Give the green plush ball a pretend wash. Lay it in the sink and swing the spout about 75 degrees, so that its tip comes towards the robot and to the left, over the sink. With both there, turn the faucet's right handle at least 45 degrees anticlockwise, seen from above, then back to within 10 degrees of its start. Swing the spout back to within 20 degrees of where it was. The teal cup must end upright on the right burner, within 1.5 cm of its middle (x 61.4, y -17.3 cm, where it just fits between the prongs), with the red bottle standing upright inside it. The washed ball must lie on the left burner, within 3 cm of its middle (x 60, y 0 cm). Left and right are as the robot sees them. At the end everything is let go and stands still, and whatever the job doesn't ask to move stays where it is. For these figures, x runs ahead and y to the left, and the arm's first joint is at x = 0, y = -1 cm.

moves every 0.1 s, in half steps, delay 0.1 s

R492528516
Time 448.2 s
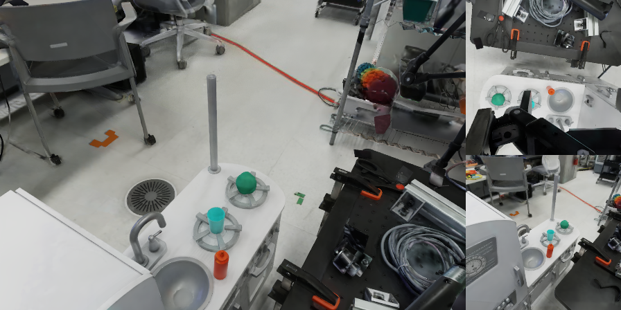C543 R547525348509598484464489407088e635460286

R483556533502498500500
R471600557503496503500
R466632576505494503500
R465652590506492501500
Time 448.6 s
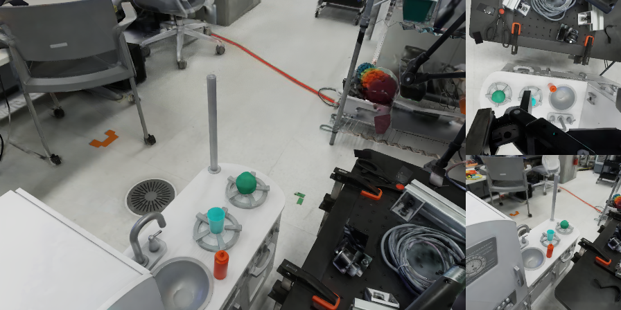C543 R543535353507599486465489407088e631459289

R465660596506492501500
R462660600506490501500
R462658600506490501500
R462656602508490502500
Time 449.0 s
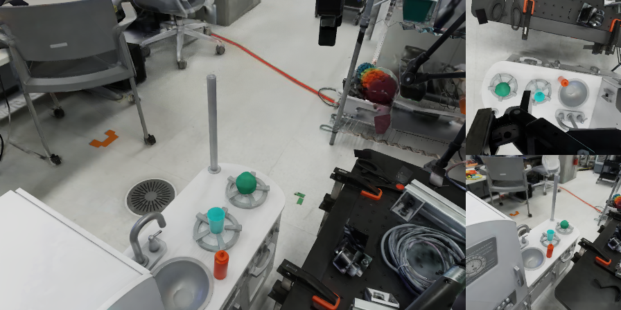C543 R537559366506599488468491406088e620458298

R462654602508492502500
R460654601508492502500
R458654601506492501500
R453654602505492503500
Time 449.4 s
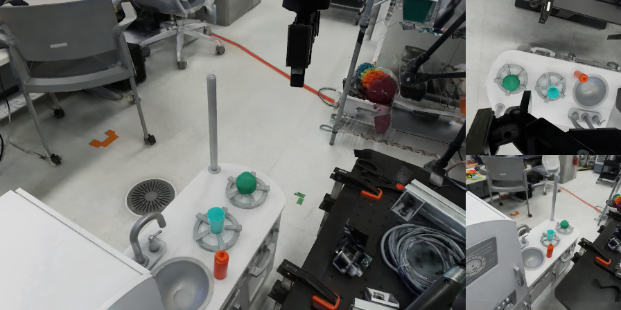C543 R533580377506600492471494404088e606460308

R449654605505492503500
R446654608503492505500
R443656609503492505500
R441658611505494505500
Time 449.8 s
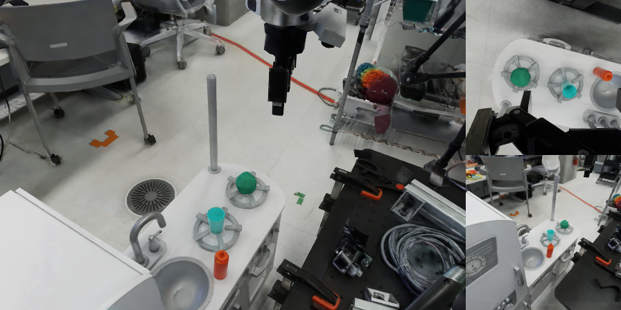C543 R527602389505600495475496403088e590468321

R439660610505494505500
R438664604505494505500
R440668598502492507500
R445664587502494507500
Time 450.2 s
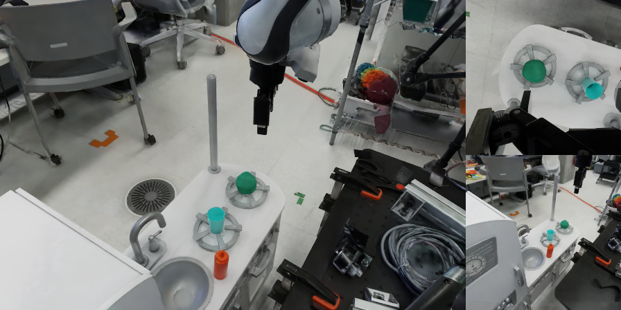C543 R521625402504600498478499402088e575482334

R451660578502496507500
R457642565502496507500
R461628554502496507500
R464616544500498506500
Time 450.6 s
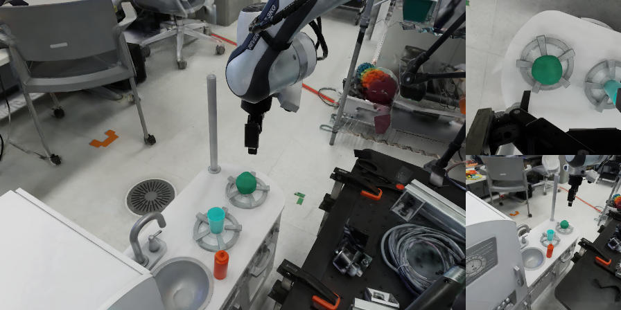C543 R518648410503600499480500402088e566500344

R467610539500498506500
R473608534500500506500
R476610531500500506500
R479604526500500506500
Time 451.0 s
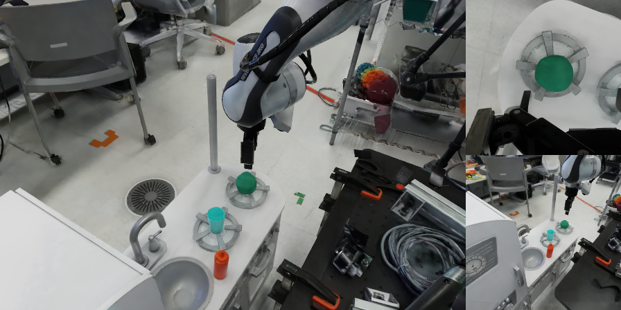C543 R516664413503600499481500402088e563514349

R480596524500500506500
R480566522500500506500
R480538522500500506500
R481514520500500506500
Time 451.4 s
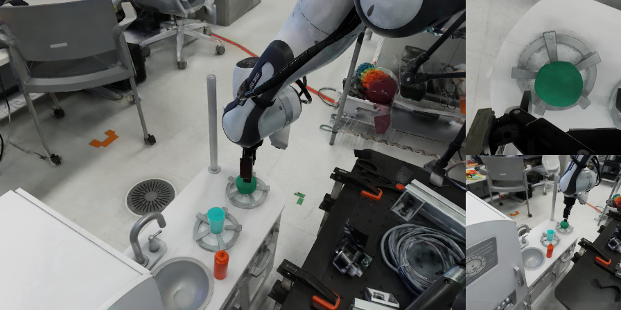C543 R515677414503600499481500402088e561526352

R481500518500500506500
R484496514500500506500
R489498512
R492500508
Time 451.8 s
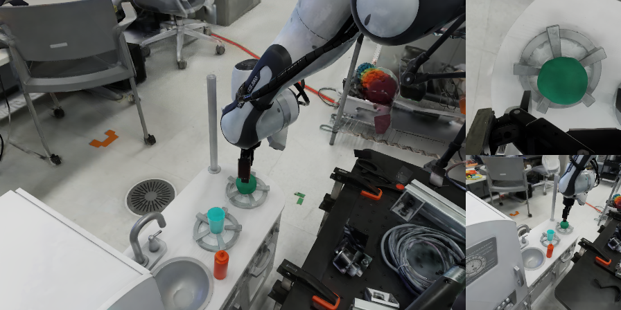C543 R514678415502600500481500402088e561528352

R497502505
R499504504
R498504500
hold
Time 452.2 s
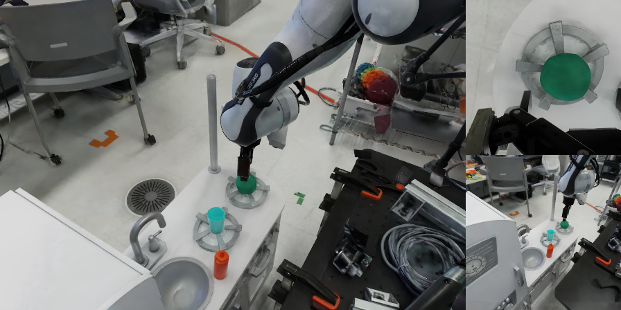C543 R513678417500600500481500402088e562528353

hold
hold
hold
hold
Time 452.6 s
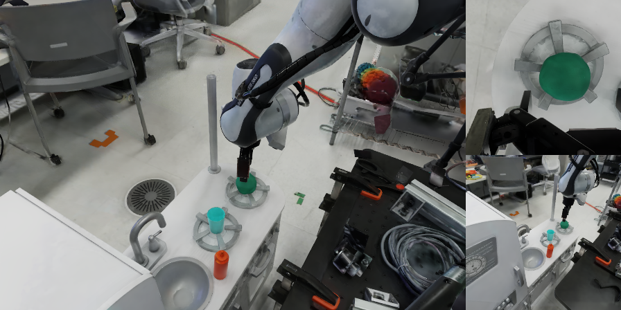C543 R513678416500600500481500402088e562529353

R501516502
R503532505
R503550505
R502564507
R500568506
R498566508
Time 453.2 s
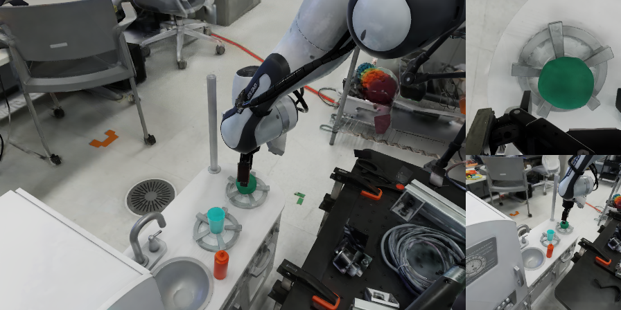C543 R513684416500600499482499402088e562534354

R498552510
R496538509
R496520509502502500492
R496508509502502500492
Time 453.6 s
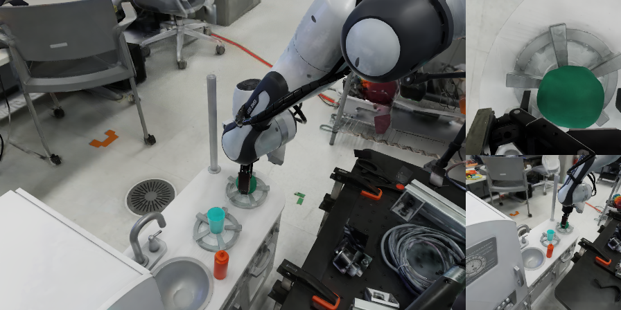C543 R514692416500600500482500402087e562541354

R496502507500502500486
R499500506500502500491
R501500504500502500460
R501500502500502500460
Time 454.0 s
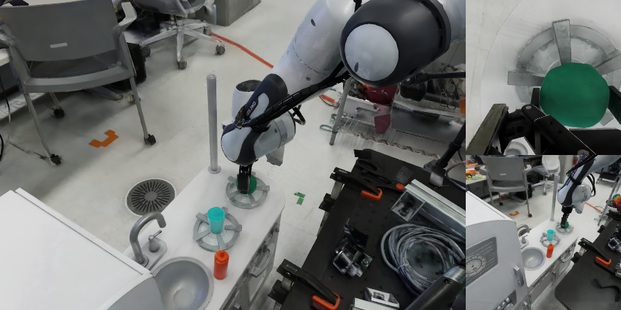C543 R513692417500600500482500402069e562542354

R502500500498502500460
R502500499498502500460
R502476499498502500460
R503452497498502500460
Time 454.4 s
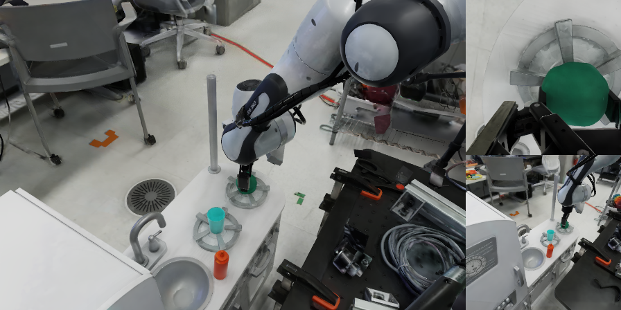C543 R513692417500600500482500402057e562541354

R499410489498500500490
R499372479
R487358439496492499490
R476358399495486497490
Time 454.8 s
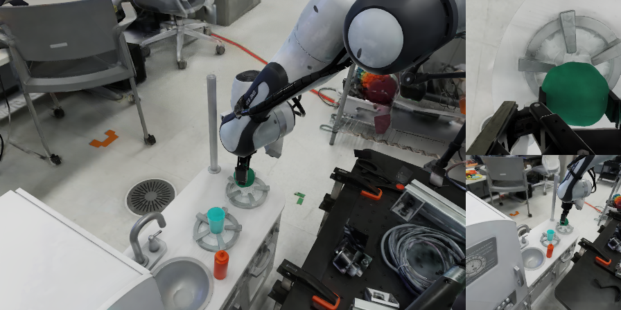C543 R510682419497600502481501402057e561534353

R459394353495478497490
R450430324495472495490
R445460311497470495490
R446476317500470498490
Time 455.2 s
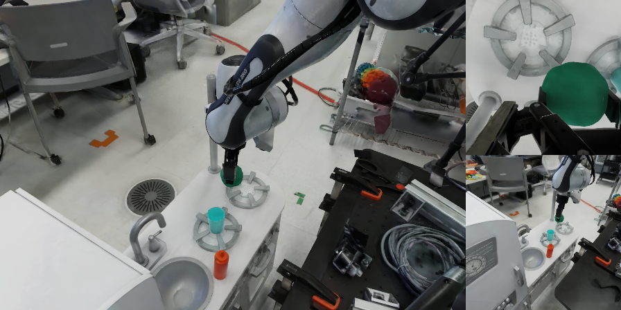C543 R500671403496600498490497401057e559522348

R446482325500470498490
R445480333502472499490
R444478339502472499490
R441476343502472500490
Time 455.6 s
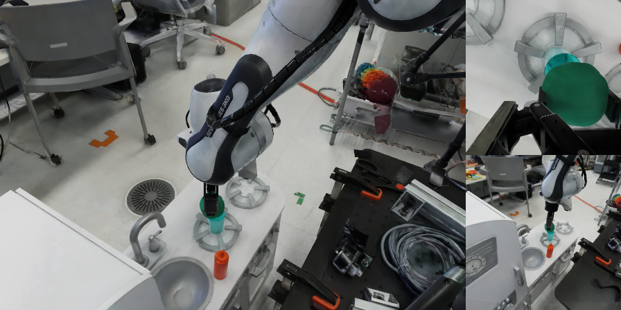C543 R486672374496600495506495400057e551519337

R439480344502472500490
R438484346502472500490
R447512367502474500490
R454538387504478501490
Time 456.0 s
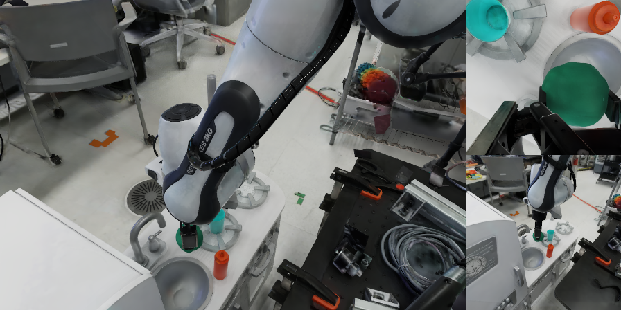C543 R476671352496600493517494402057e547519329

R469574428504484499490
R477606459504490499490
R485626486506494501490
R489634503506496501490
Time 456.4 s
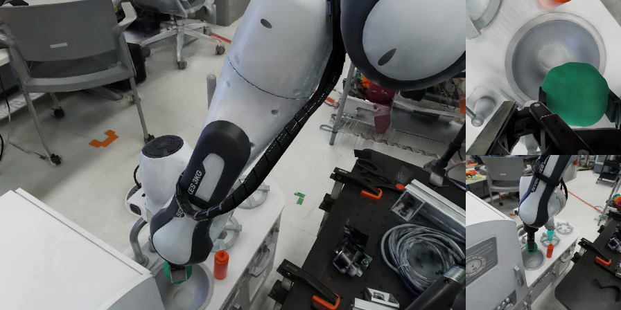C543 R471680339497600492525493403057e543526323

R488628507506496501490
R485618509505496503490
R485598509505496503490
R485582509505496503490
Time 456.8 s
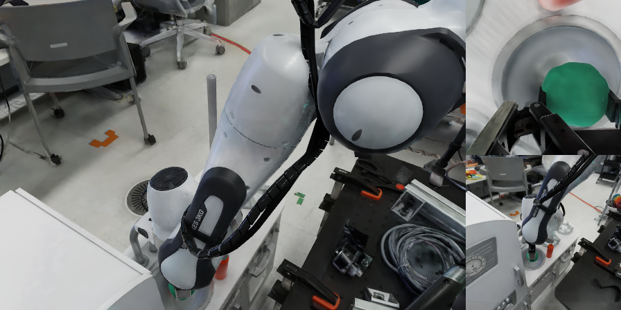C543 R472700339497600492524493403057e542544323

R488570507505496503490
R488562507505496503490
R490544506506496501490
R491526504506496501490
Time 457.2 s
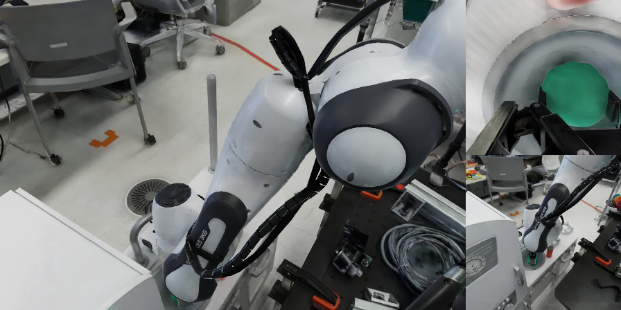C543 R472709339496600492524493403057e543554322

R491510504504494501490
R491502504504494499490
R493498502504494499490
R498498500504494499490
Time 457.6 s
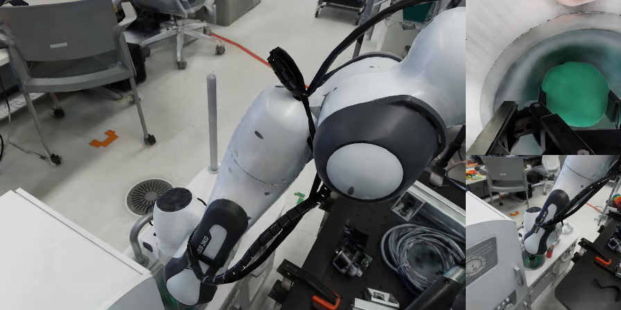C543 R470710340495600493525494403057e543557322

hold
hold
hold
hold
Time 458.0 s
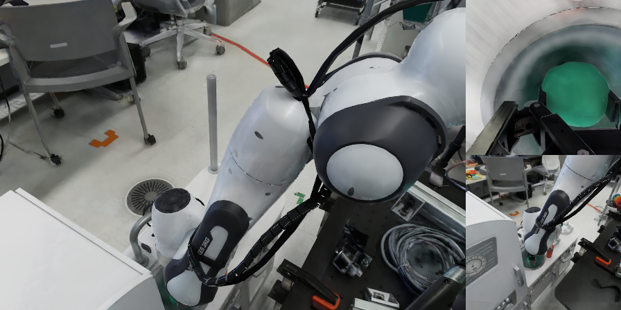C543 R470710339495600494527495404057e543557322

hold
R503500503
R503500503
hold
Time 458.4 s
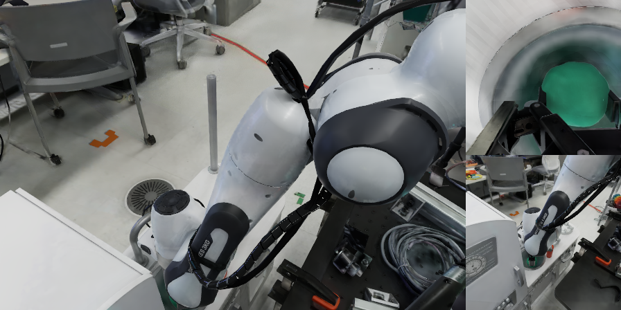C543 R470711339496600494527496404057e543557322

hold
hold
hold
hold
R500498498500502500523
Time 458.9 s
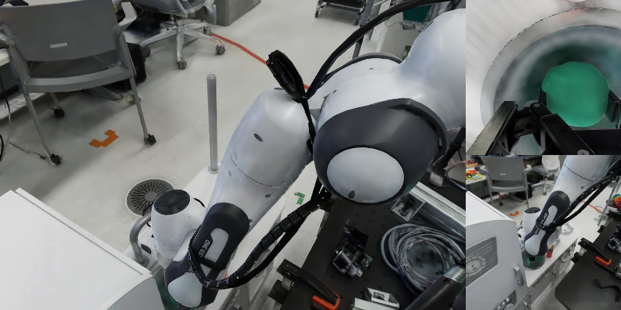C543 R470711340496600495527496404057e543557321

R500498498498502500523
R500498498500500500523
R502498500500500500515
R498472500500500500505
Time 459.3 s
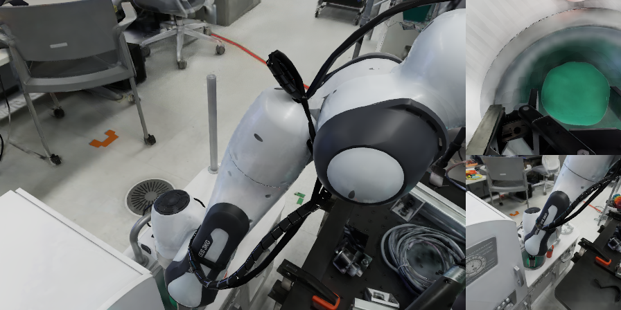C543 R470711339496600495526496404078e543557321

R494448499
R496402501500498500500
R500362502500494500500
R509330504500490500500
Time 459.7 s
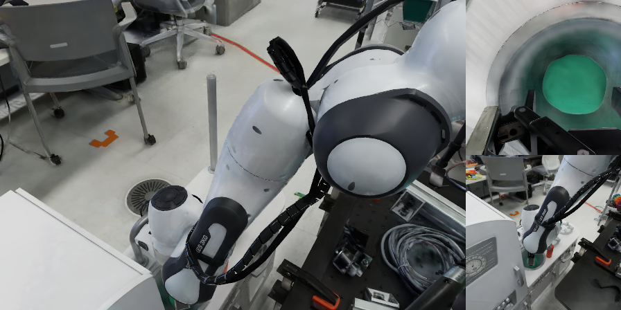C543 R468704340495600495527496404080e542549322

R521312505499486498500
R528308513502478500500
R532310521501470502500
R519326540506458510485
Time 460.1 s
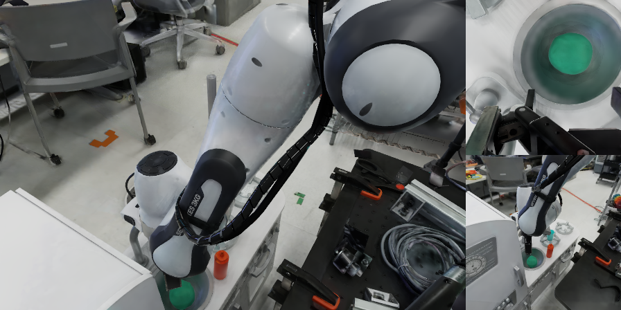C543 R466679343494600497533499406080e543529323

R502342556510448517485
R478362569512438526489
R459378578512434534500
R446414573510436535500
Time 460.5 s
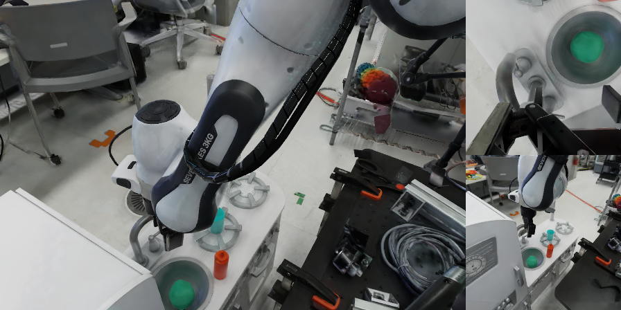C543 R463660352487599501552507415065e547514327

R439444569508442535500
R443496545504458526500
R440538524501472519500
R440562507500484515500
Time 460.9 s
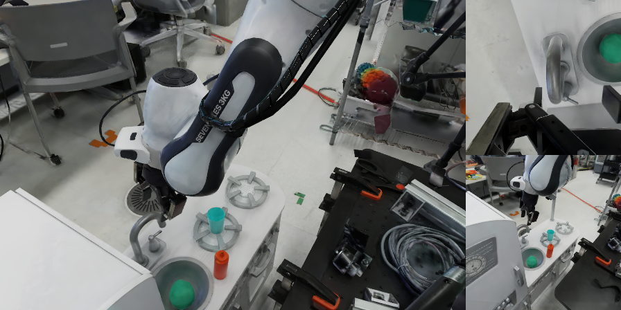C543 R458653363475597499571518431066e553514337

R440570499501490513500
R444566500501492513500
R447556505501494511500
R454536509501494511460
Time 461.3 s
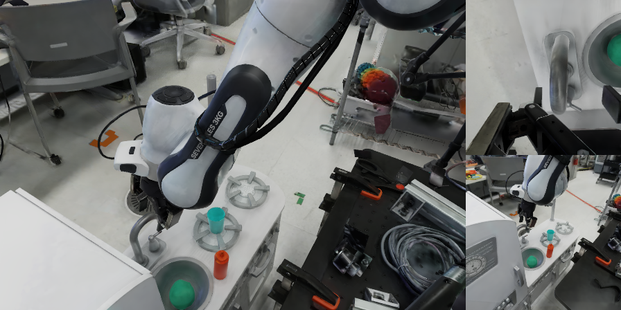C543 R455663361474597498572518433066e551522338

R460516510503494511460
R466504510502494509463
R469496509502494509473
R479494503498510508483
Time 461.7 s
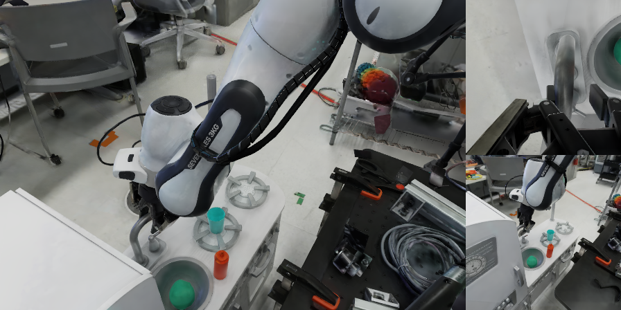C543 R453666362473596498572518433036e550527338

R489496495494524507493
R497498487486544505500
R505500481483558504500
R510498478481566503500
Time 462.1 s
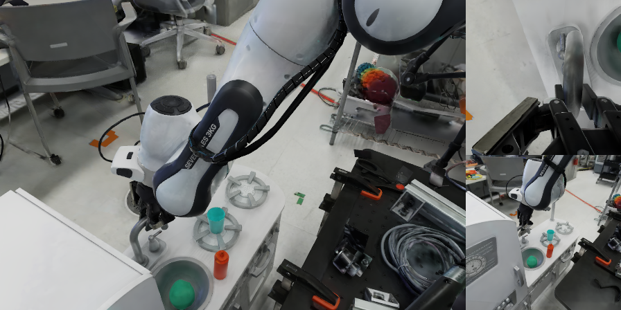C543 R452666361472596497561516422024e549527337

R514496477481570501500
R514494477481572501500
R516488477482574499500
R514484479480574499500
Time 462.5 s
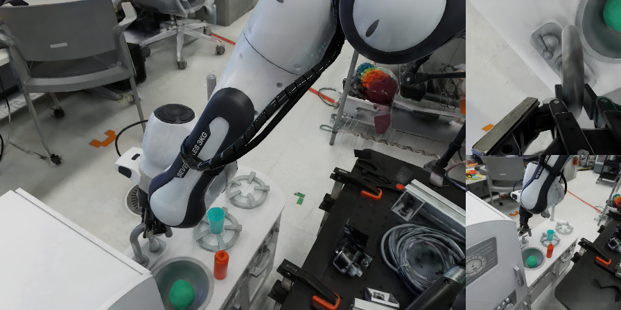C543 R452668357470595497530506405024e547527334

R514480479480574499500
R512480478480574499500
R511482480480574499500
R509482480482574499500
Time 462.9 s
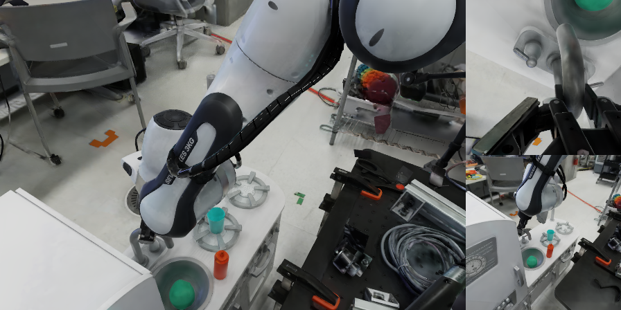C543 R452668353470595497499496400024e545526330

R507482479482574499500
R507484481484566498500
R506484483484560498500
R508484492490542499526
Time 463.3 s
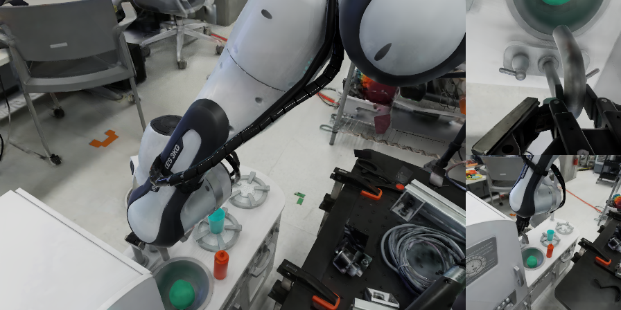C543 R451667350470595497466487407024e543525325

R511484499494526499526
R519462505498514500522
R529438509500510500512
R538418514503496497500
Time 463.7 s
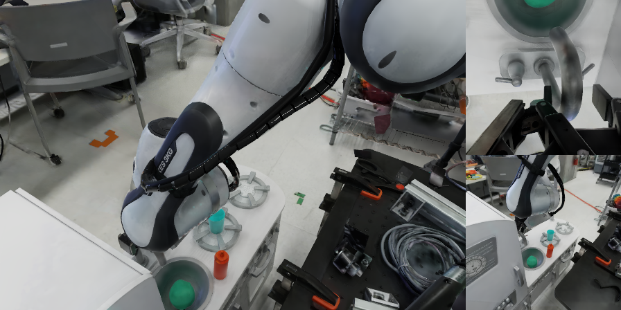C543 R451666348470595498455484412051e543522323

R547408518505484495500
R551422527511460490500
R557442535515440483500
R557466545521420483500
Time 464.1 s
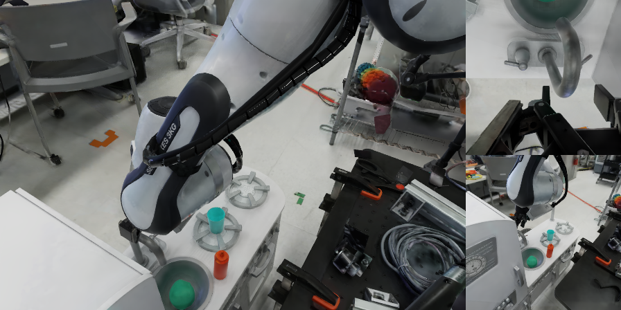C543 R453656352472596499467489406050e545515323

R553484553525410484500
R548494556528404487500
R544500555530400489500
R538504553528400495500
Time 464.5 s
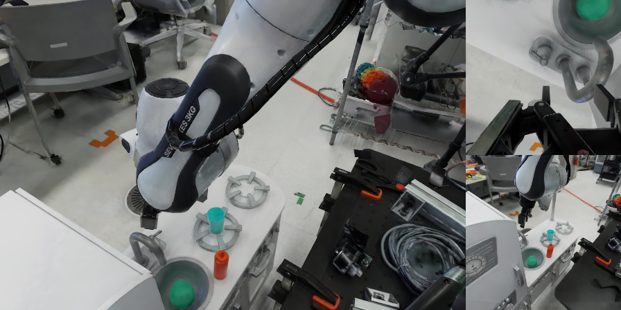C543 R458654359478598501506503400050e548512327

R533510550527402499500
R524520543524414502500
R513528536519424507500
R498552524515442508500
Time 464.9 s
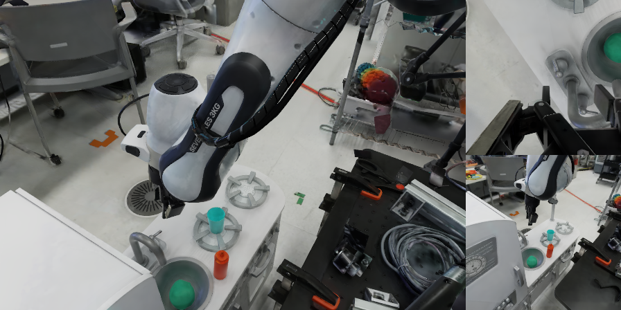C543 R462656367479598506550515415050e550513332

R484572514509454506500
R470588511506466508500
R458598510504474507500
R454598511504480507500
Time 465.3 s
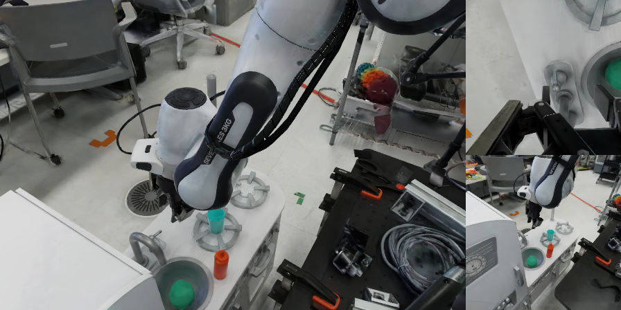C543 R463667368478598505569519430050e550523336

R453596515504484507500
R461566515502488507500
R467540514502492507500
R474516512500496506500
